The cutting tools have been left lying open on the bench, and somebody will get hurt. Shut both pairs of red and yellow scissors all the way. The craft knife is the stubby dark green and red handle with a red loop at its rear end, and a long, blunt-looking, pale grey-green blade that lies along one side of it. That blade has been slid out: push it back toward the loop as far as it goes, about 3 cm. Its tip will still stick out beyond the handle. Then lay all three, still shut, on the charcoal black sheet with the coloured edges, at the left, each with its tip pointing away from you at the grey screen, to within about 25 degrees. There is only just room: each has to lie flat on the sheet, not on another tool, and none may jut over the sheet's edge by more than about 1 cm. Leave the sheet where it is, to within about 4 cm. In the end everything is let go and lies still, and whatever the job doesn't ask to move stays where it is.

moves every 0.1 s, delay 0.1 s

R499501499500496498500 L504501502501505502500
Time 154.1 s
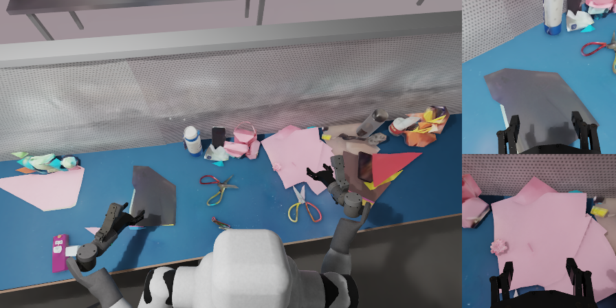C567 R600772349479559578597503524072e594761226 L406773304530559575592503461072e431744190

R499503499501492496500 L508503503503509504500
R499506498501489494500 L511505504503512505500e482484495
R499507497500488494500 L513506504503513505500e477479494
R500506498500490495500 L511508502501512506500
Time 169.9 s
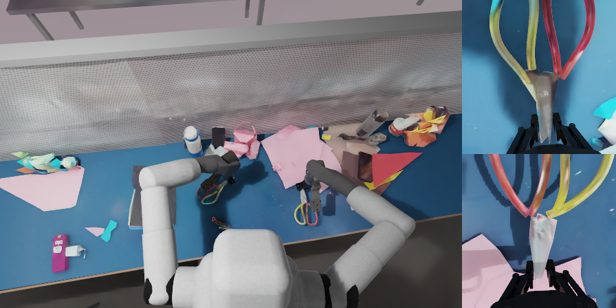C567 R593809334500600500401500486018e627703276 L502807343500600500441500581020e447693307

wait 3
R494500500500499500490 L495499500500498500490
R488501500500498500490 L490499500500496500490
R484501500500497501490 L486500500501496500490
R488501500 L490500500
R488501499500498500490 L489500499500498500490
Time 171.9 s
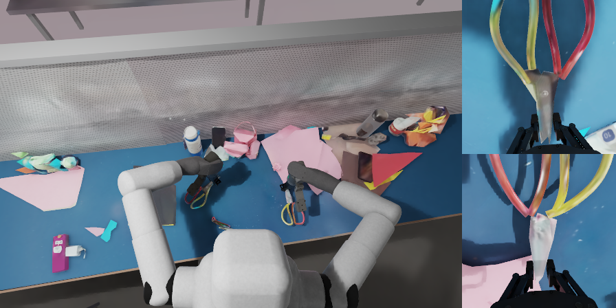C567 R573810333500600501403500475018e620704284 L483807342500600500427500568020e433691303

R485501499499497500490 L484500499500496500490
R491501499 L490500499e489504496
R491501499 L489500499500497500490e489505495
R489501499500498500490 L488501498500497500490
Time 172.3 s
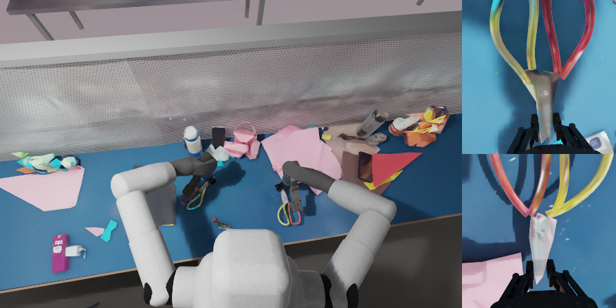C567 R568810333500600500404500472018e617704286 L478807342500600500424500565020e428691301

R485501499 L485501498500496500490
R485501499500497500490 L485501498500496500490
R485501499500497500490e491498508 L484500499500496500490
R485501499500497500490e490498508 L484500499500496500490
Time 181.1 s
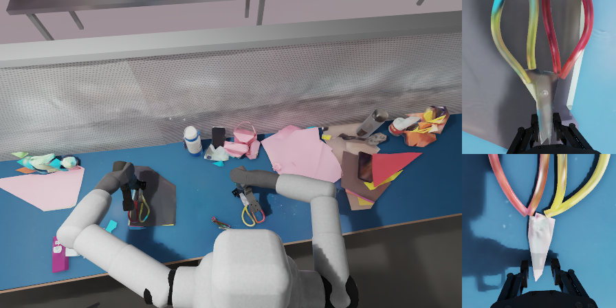C567 R517818331500600500416500445032e579712301 L394815335500600500400500494020e396698272

R501488502 L500510499
R504489500501502501500 L500506499
R508489497501504502500 L500503500
R510487497501505502500 L500503500e499506498
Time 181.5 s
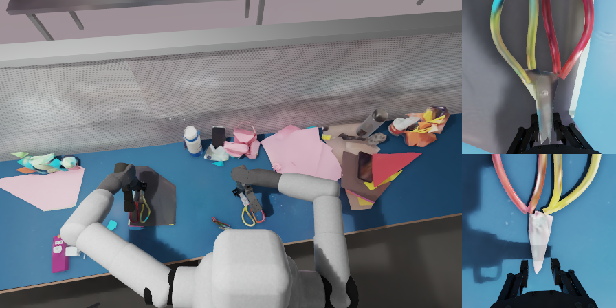C567 R518814330499600500415499447032e581710301 L394818335500600500400500494020e397699273

R507490498500504501500 L500503499e499506498
R508493497501504502500 L500501499500500500514
R511495496501506503500 L500500500500500500507
R514495495501507503500 L500500500500500500505
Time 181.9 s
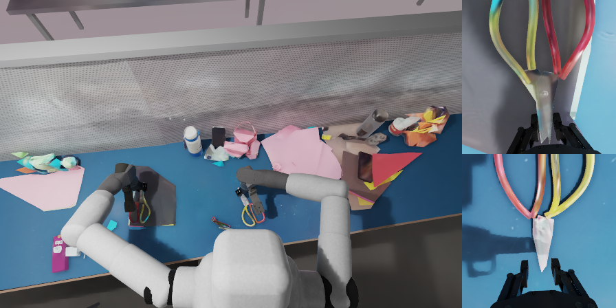C567 R521811329496600501412497453032e588708301 L394819335500600500400500495024e397701273

R513495495501507502500
R509496496501505502500
R509496496501505502500 L500500502500499500500
R511496495501506503500 L500500504
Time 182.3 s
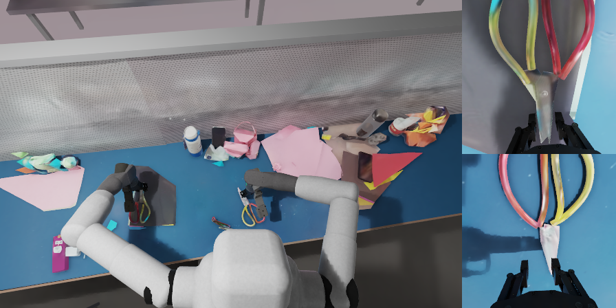C567 R526810327494600503408495460032e596707298 L394819335500600500400500494027e397701273

R514496494501507503500 L499500505500498500500
R514496494501507503500 L500500505
R510497495501505502500 L500500504500498500500
R510497495501505502500 L500500504
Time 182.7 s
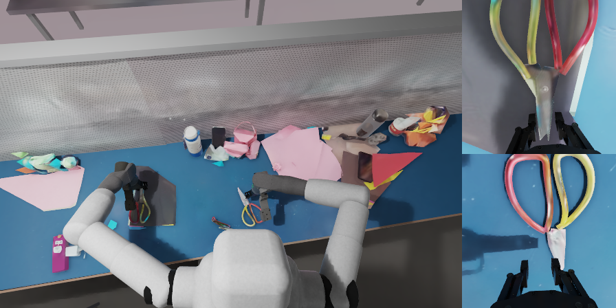C567 R531808325490599505405492469032e603707295 L394819336500600500400500492027e398701274

R511497494501506502500 L499500504500498500500
R514497493501507502500e520504486 L500500505
R513497493500507503500e521505485 L500501505500498500500
R510498494500505503500 L500501504
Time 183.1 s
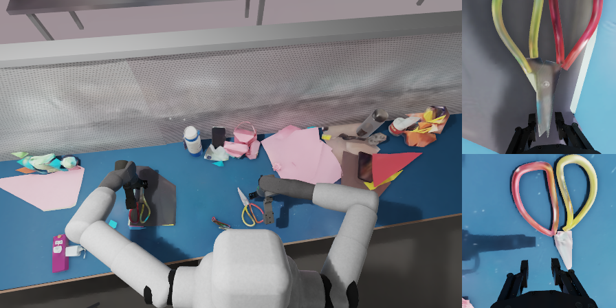C567 R536807323488599507403490477032e610707291 L394819338500600500401500489027e398702275

R510498495501505502500 L499500502499499500493
R511497493501507503500 L500500500499500500493
R513497493501507503500 L501500501500500500495
R513497493501507503500
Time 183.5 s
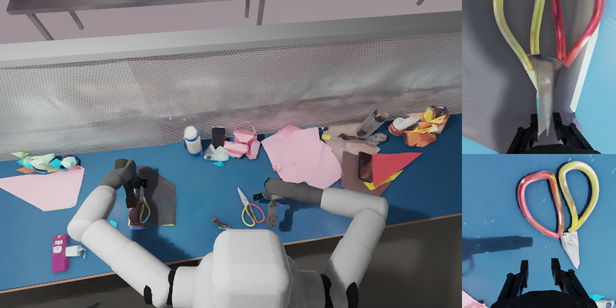C567 R540807321485598510402486485032e616707286 L393819339500600499401500488021e399702276

R509497494500505502500
R510498494500505502500 L501500500500500500479
R511497494501506503500 L501500500500500500479
R514497493501507503500 L500500500500500500484
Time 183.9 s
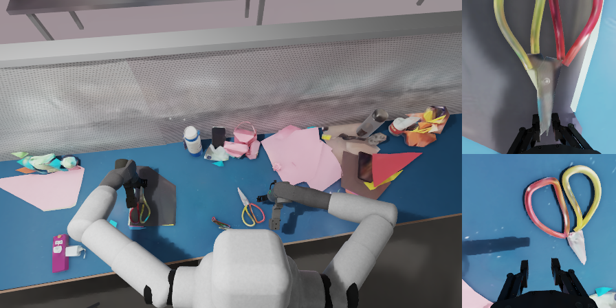C567 R544806319482598512402483493032e622707282 L394819339500600500401500488017e399702276

R514497493501507503500 L500500500500500500484
R510498495501506502500 L500500500500500500484
R510498494500506502500 L500500500500500500514
R512497493500506502500 L500500500500500500508
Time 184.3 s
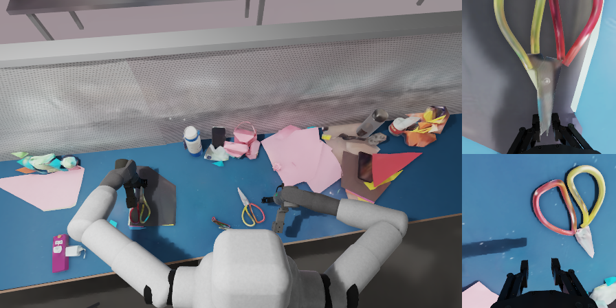C567 R549805317480597515402479501032e627706275 L394819339500600500401500488017e399702276

R514497493501507503500 L500500500500500500506
R513497492501507503500
R510498493500505502500
R510498494500505502500 L500500500500500500509
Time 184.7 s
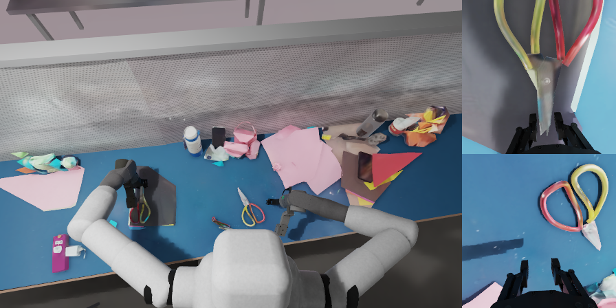C567 R554803314478596518403476510032e632705269 L394819339500600500401500488025e399702276

R512498494501507502500 L500499500500500500509
R514498493501507502500 L500498500500500500507
R513497492501507503500 L500498500
R510498494501505502500 L499498500
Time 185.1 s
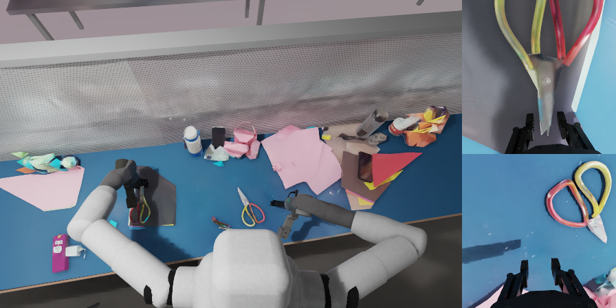C567 R558802312476595521406473518032e636703263 L394819339500600500401500488033e399702276

R510498494500505502500 L499495500
R510498494500506502500 L499493500
R512498494501506502500 L500492501
R510498493501505502500 L500492501
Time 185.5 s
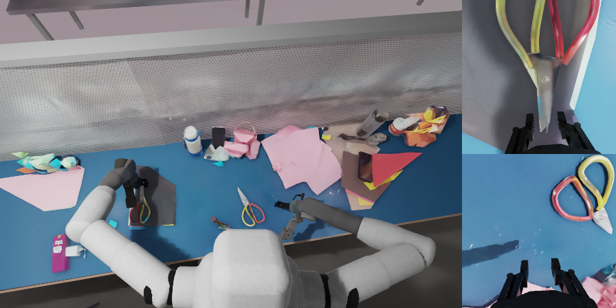C567 R562802310475594524408470525032e638702257 L394817339500600499401500488033e399701276

R509498494500505502500 L500493501
R505499496500503501500 L499495500
R503499498 L500494500500500500508
R503499498500501501500 L499493500500500500508
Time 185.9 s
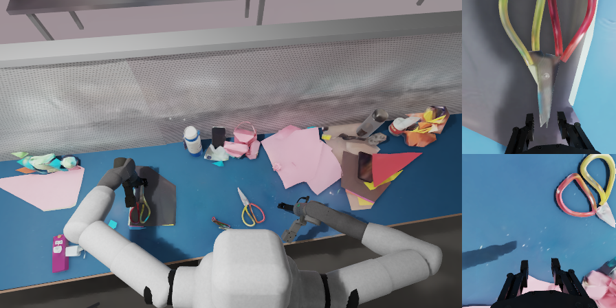C567 R565801309475593526410468529032e640700252 L394815339500600499401500488035e398700275

R503499498 L500492501501500500506
R503500497500502500500 L499493500
R502500498 L500493500
R502500498 L500494501
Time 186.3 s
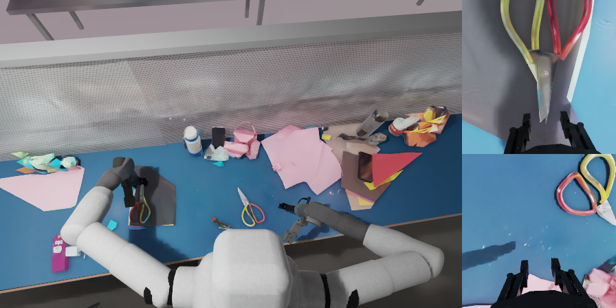C567 R566801308475593527411467531032e640700251 L394813339500600500401500488041e397699273

R502500498500501501500 L500494501
R502500498 L500495500
R502500498 L499495500
R501499499 L499495500
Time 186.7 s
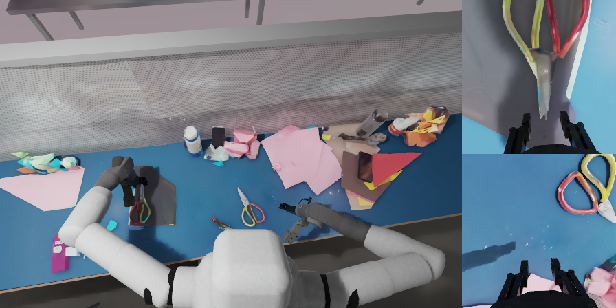C567 R567801308474593527411466532032e641700250 L394811339500600500401500488041e396698273

R501499498 L499496501
L500496500
L500495500
L500494500
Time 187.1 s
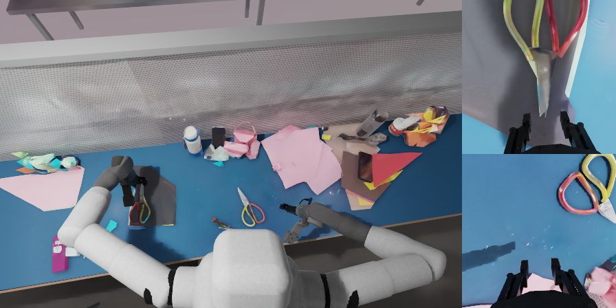C567 R567801308474593527411466532032e641700249 L394810339500600500401500488041e396698272

L499495501
L499495501
L499495500
L500496500
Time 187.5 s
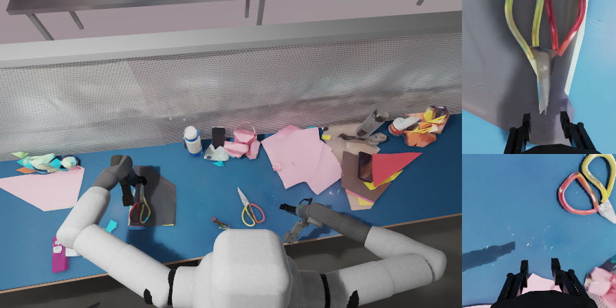C567 R567801308474593527411466532032e641700249 L394808339500600500401500488041e396697272

hold
hold
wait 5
L505501503e502500503
L520501512503501499500e504499507
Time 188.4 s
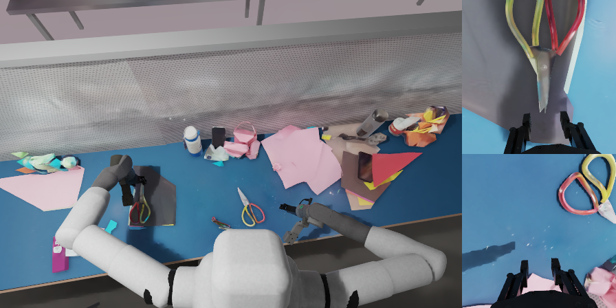C567 R567801308474593527411466532032e641700249 L394807339500600500401500488041e396697272

L541502522506502498500e507498512
L560502525507501496500e510497516
L573502523507500496500e514496520
L577501515505498497500e516495521
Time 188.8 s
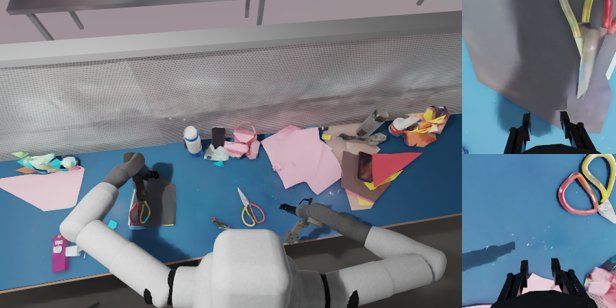C567 R567801308474593527411466532032e641700249 L412808348504600509401505488041e399696276

L577501503502496498500e518494522
L571502490498494499500e519493522
L561503478495493501500e519493520
L549502470493492503500e518493517
